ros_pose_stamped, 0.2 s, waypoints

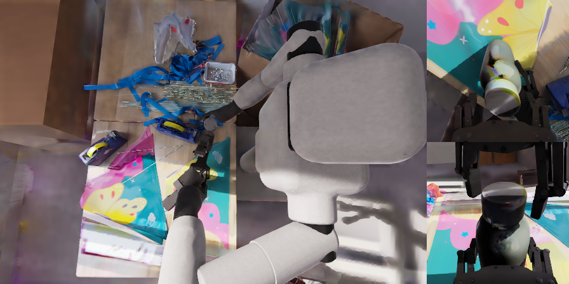R 296 112 130, 22 97 -14, 97 -22 0, 67. L 297 117 203, -1 0 -100, 69 -73 0, 70. Camera 226 105 1126, 0 -17 -99, -100 -2 0
right_pose: {position: {x: 0.2964, y: 0.1124, z: 0.1296}, orientation: {x: -0.589, y: -0.471, z: -0.514, w: 0.408}}
right_gripper: {position: 0.0673}
left_pose: {position: {x: 0.2967, y: 0.1169, z: 0.2033}, orientation: {x: 0.930, y: 0.369, z: -0.004, w: 0.000}}
left_gripper: {position: 0.0702}

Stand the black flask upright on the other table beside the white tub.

right_pose: {position: {x: 0.2968, y: 0.1119, z: 0.1296}, orientation: {x: -0.590, y: -0.469, z: -0.515, w: 0.407}}
right_gripper: {position: 0.0264}
left_pose: {position: {x: 0.2971, y: 0.1183, z: 0.2161}, orientation: {x: 0.928, y: 0.373, z: -0.002, w: 0.001}}
left_gripper: {position: 0.0724}
